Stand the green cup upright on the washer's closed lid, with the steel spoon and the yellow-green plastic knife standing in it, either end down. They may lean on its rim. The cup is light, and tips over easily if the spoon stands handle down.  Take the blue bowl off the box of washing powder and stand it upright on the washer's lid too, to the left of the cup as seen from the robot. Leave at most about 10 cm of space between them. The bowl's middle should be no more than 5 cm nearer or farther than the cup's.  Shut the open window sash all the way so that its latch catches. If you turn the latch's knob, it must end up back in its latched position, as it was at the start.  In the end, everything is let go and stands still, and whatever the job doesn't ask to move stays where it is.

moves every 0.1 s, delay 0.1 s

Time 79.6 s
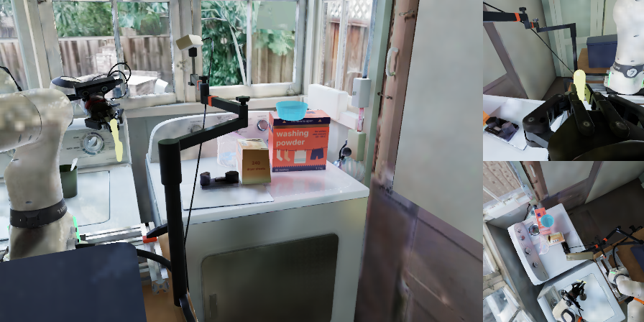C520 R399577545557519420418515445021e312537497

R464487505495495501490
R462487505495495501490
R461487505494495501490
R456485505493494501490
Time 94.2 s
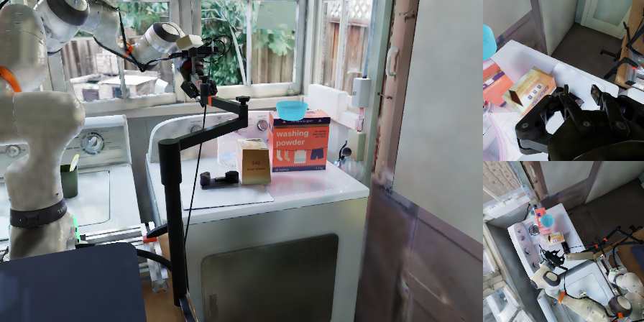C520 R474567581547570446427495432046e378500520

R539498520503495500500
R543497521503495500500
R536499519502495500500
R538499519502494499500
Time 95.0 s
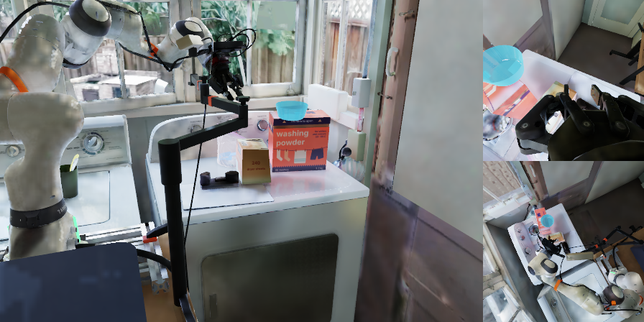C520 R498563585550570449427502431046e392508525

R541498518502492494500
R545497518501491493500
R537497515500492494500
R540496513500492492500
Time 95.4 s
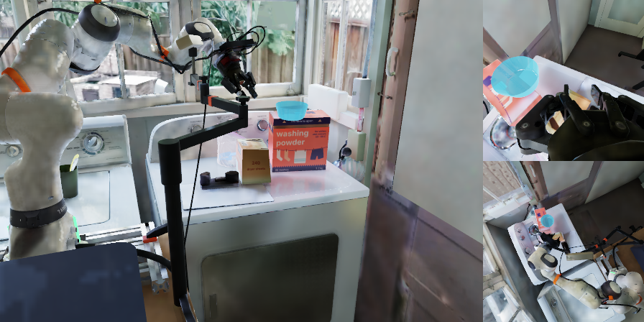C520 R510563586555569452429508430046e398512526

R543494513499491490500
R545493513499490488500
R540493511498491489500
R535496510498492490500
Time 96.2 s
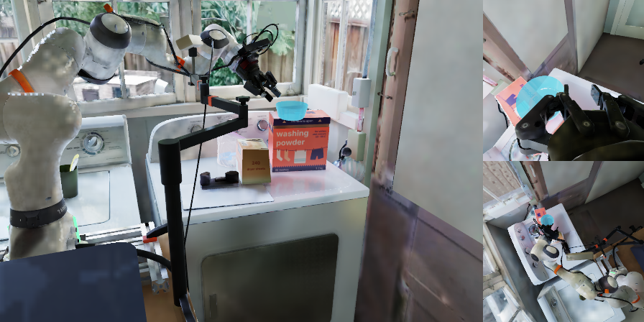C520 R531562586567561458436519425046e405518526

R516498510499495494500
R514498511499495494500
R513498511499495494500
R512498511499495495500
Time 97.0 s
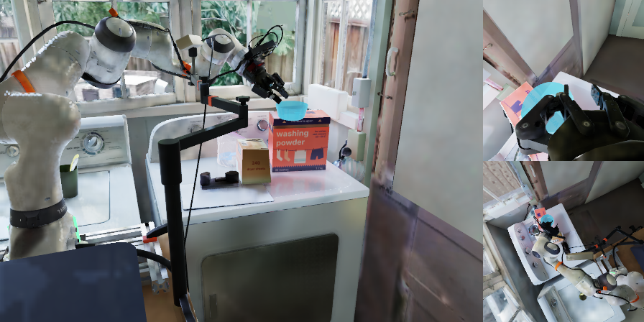C520 R538563586570559460438523425046e408520526

R502496511498496497500
R502496510498496497500
R502497510498496497500
R502498509498496497500
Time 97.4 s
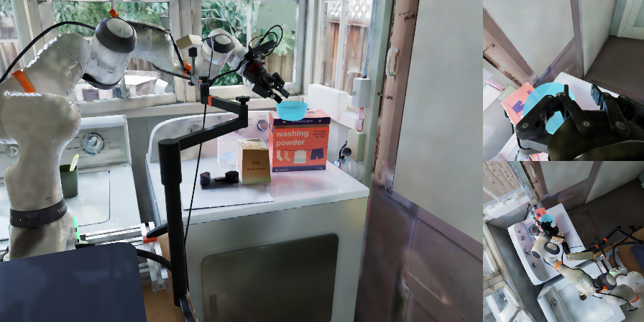C520 R538563587571558460439523424046e408521527

R501499506499497498500
R499499503
R498499501
R498499499
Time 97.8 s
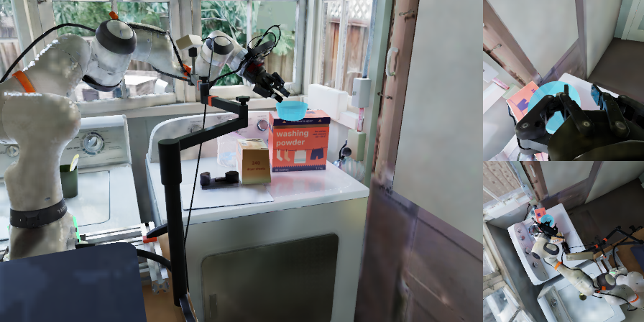C520 R539563589574556462442524422046e408522527

R499500498
R499501497
R499501497
R499501498
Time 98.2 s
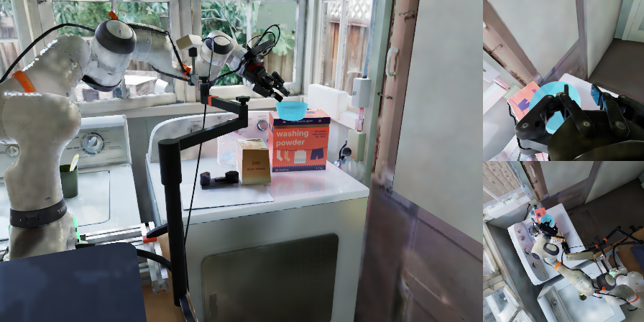C520 R539562589574555462442524422046e408522527

R498500499
R498500499
R498499499
R498499499
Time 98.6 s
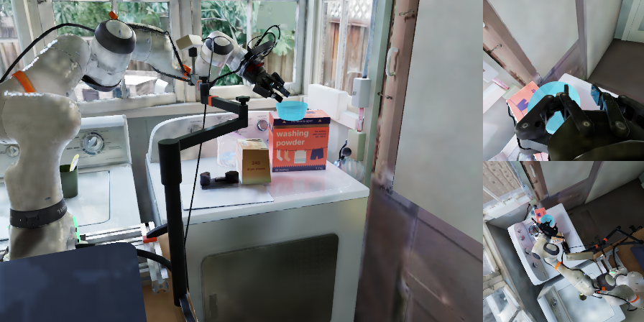C520 R539563589574555462442524422046e408522527

hold
hold
hold
hold
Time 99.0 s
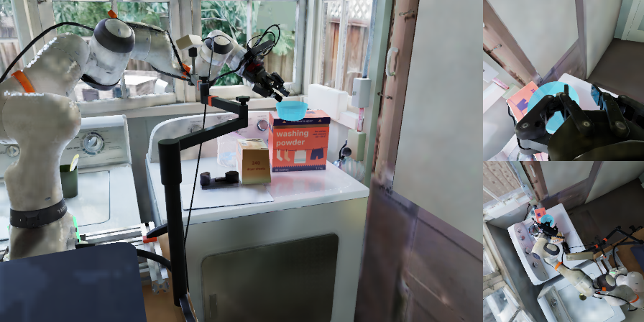C520 R538562589574556462442524422046e407521527

hold
R500502501
hold
R501511503500500500485
R502518504500500500484
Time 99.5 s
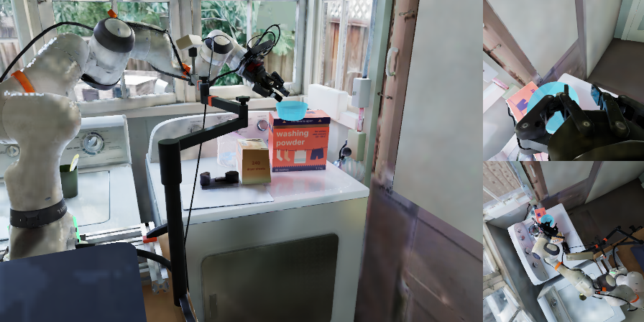C520 R538562588574556462442524422045e407521527

R503520504500500500488
R506521503
R509519502
R510518502
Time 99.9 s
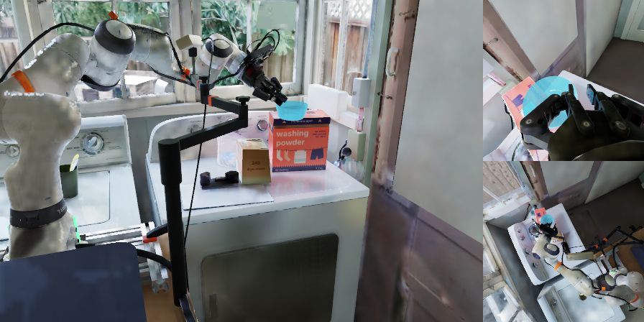C520 R537567589573557462442522421031e407522527

R511516502
R510514503502501498500
R510513504502501498500
R510513504502501498500
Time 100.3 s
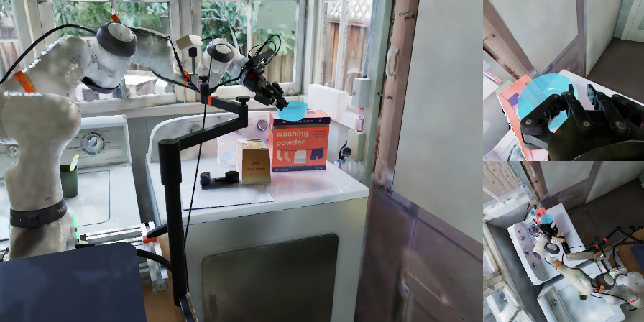C520 R539570588573557462442521421031e408524528

R509512505502502498500
R508510505502502498500
R508507506502501498500
R506505505502501498500
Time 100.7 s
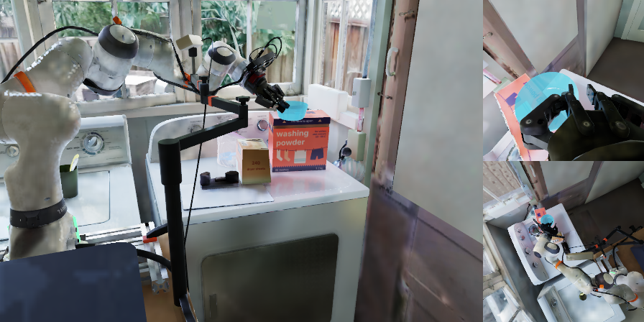C520 R540573588573556462442521421031e409525528

R506504505502501498500
R506504505502502498500
R506504505502502498500
R505504504
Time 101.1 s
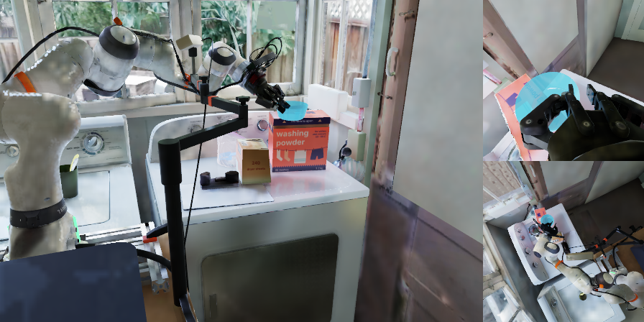C520 R540573589573556462442522421031e410526528

R502503503
R499501503
R497499502
R497498501
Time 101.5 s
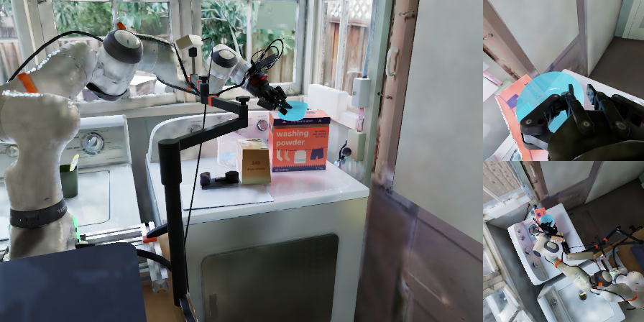C520 R542574590574556462442523422031e412529528

R498498500
R500498498
R500499498
R501499498
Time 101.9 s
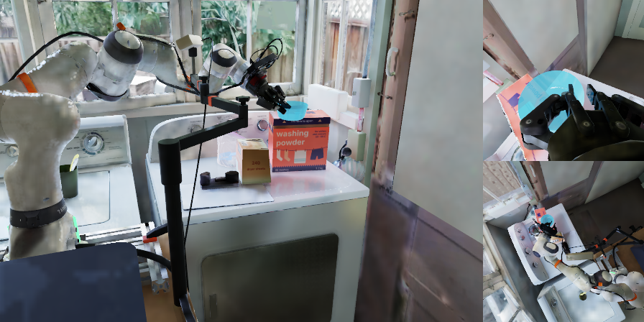C520 R541574590574556461442524422031e412529528

R500499498
hold
R499499499500499500470
R499500499500499500470
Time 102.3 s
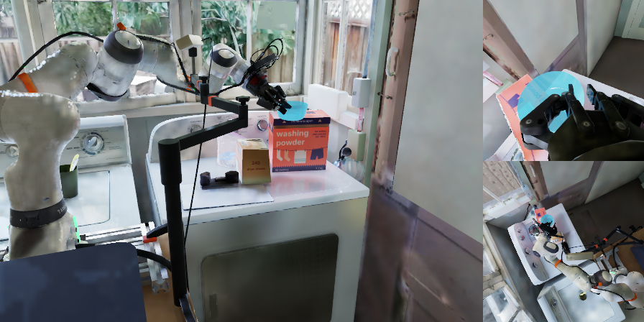C520 R541574590574556461441524422030e412529528

R499500499500499500473
R499500499500499500482
R499499500500499500492
R499499500500499501495
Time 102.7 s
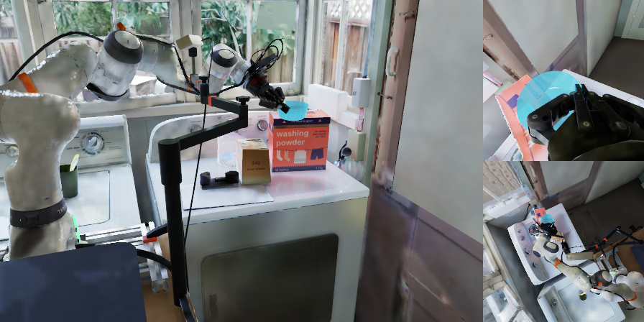C520 R542574590574555461441524422006e412529528

R499499500500500501495
R499499500500500501495
hold
hold
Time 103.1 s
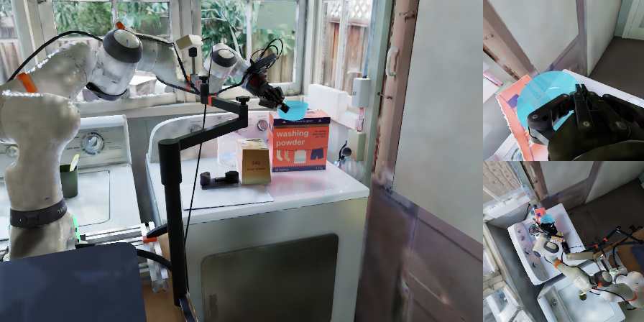C520 R541574590574556461442524422006e411528528

hold
hold
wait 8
R493487499500499500495
R486474499499498501495
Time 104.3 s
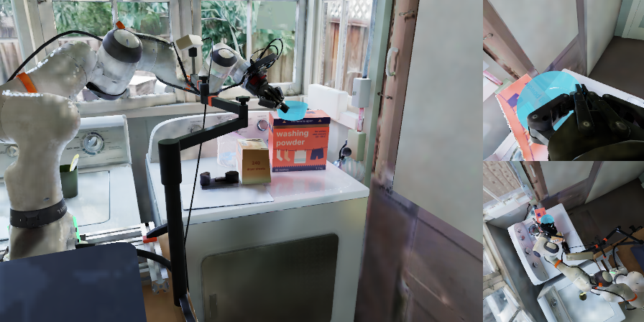C520 R541574590573556462442523422006e411527528

R472473499
R459477497498498502495
R450484494497499502495
R460491492496499501495
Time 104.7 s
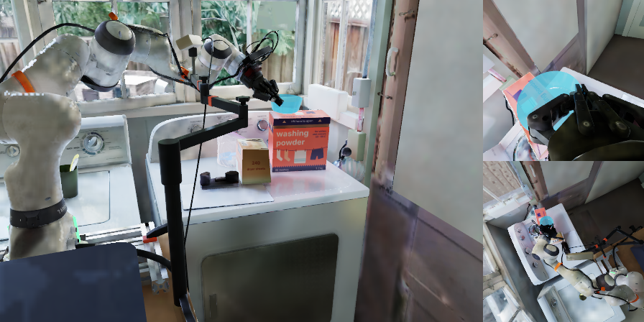C520 R534568591572559463442522421006e406521528

R460494489496500501495
R461494487496501501495
R458492486496501500495
R465491488496501499495
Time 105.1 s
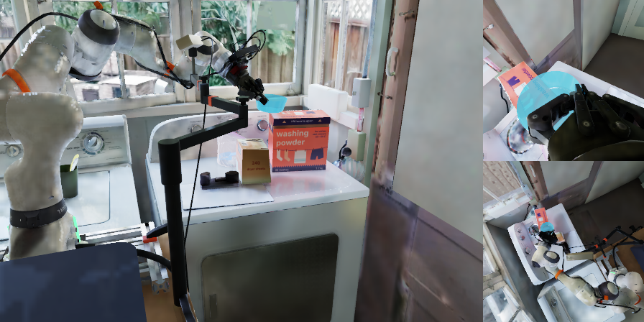C520 R521567592570561463442517420006e395514528

R463491488497501499495
R461491487497501499495
R458491487497502499495
R465490488498502498495
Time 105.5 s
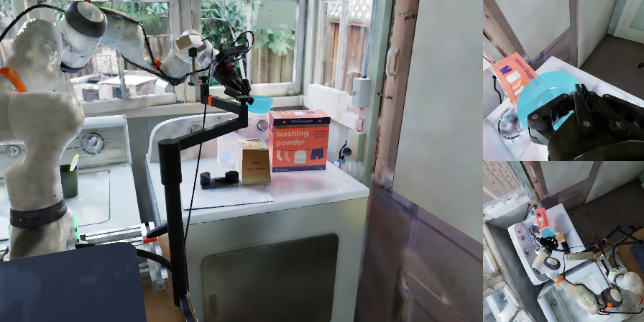C520 R508567591568562461443512419006e387509526

R464490488499502498495
R463490487499501497495
R460490486499501498495
R467491487
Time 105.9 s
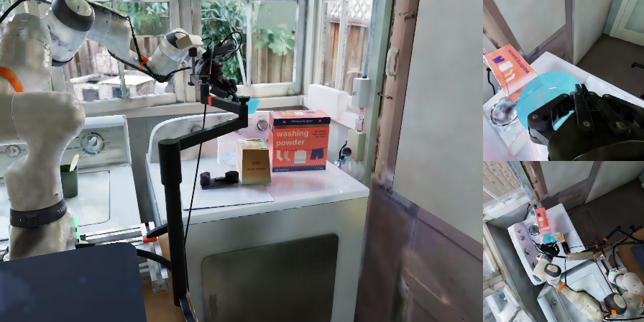C520 R496567590567563460443509419006e379505524

R465491487
R465491486500500497495
R461491485500500497495
R468491486500500497495
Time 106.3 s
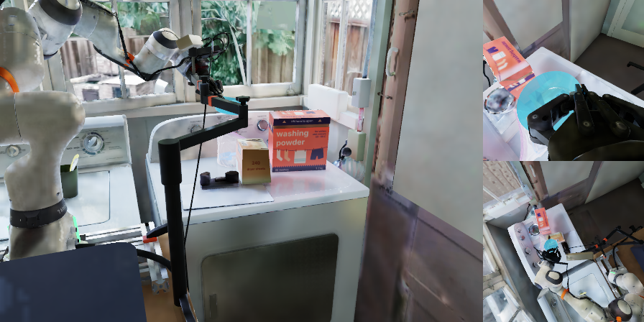C520 R483567589566563460443506418006e372500520

R467491486501500497495
R466491486501500496495
R463491485501500496495
R470491487501500496495
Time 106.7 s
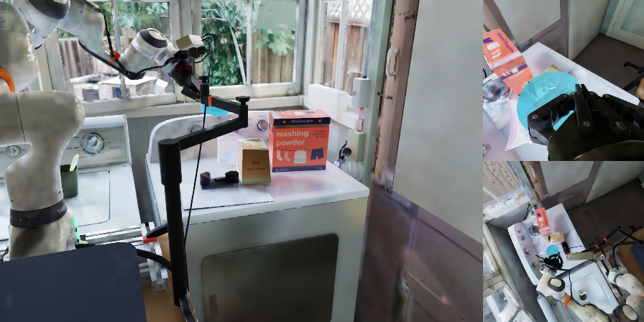C520 R471568587566564460445505417006e366495515

R469491487502499496495
R468492486502499496495
R465492485502499496495
R472492486502500496495
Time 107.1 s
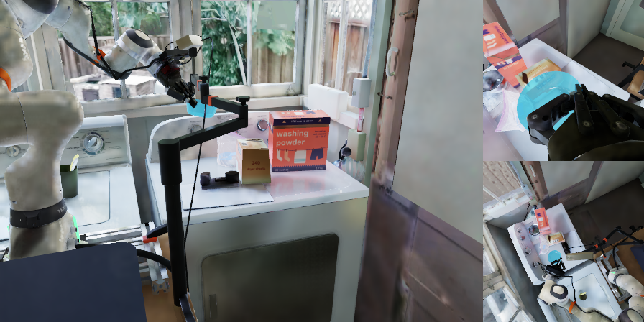C520 R459568585567564461447503415006e361491510

R470492487503499496495
R470492486503499496495
R466493485503498496495
R473492487503499496495
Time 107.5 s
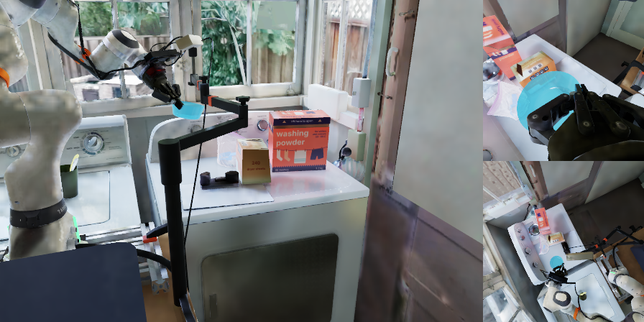C520 R446569582567564463450503414006e357488504

R471493488504498496495
R471493487504498496495
R467494486504498496495
R474493488504499496495
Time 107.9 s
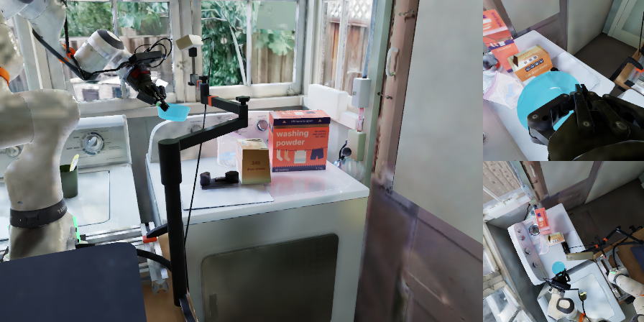C520 R434571580569564465453503412006e354484498

R473494488504498496495
R472494488505498496495
R469495488505498496495
R475494490505498496495
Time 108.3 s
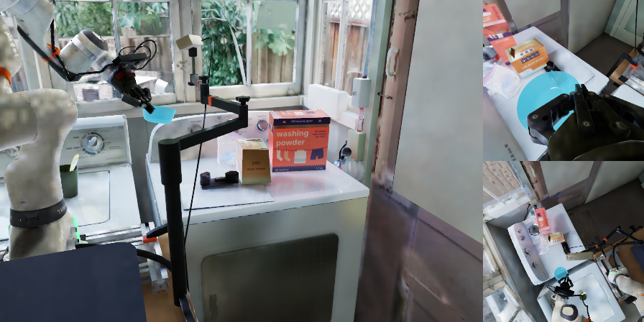C520 R422572577570564468456503410006e352481492

R474495490505498496495
R474496489505498496495
R470497488505497496495
R477495491505498496495
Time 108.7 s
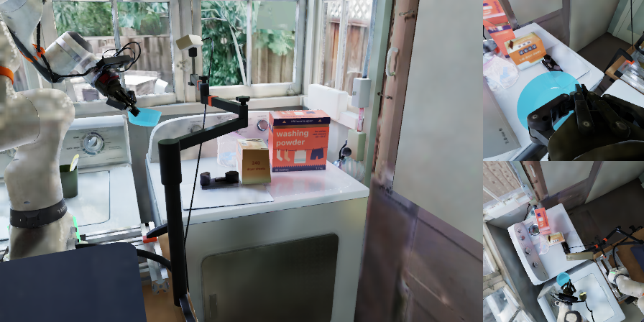C520 R410574574572563471460503408006e352478487

R475496491506497496495
R474496491506497496495
R470497490506497496495
R477496492506498497495
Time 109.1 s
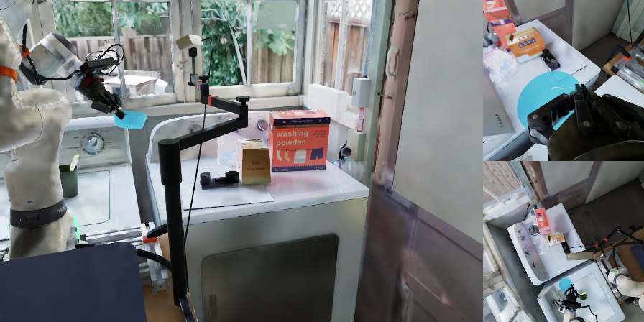C520 R399575570574563475465504406006e352476482

R475497492507497496495
R474498492507497496495
R469500491507496496495
R475499493506497496495
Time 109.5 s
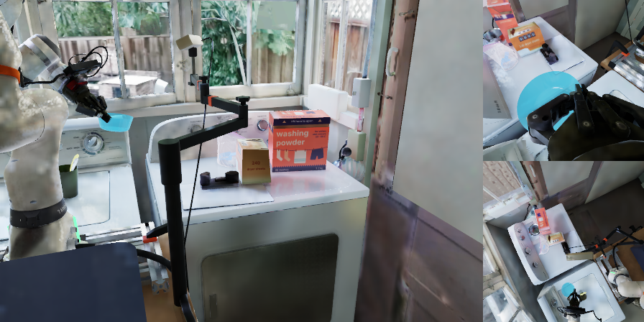C520 R388577567575563480470506405006e352475478

R474499493506497496495
R473499493507497496495
R469501492507497496495
R476499494507498497495
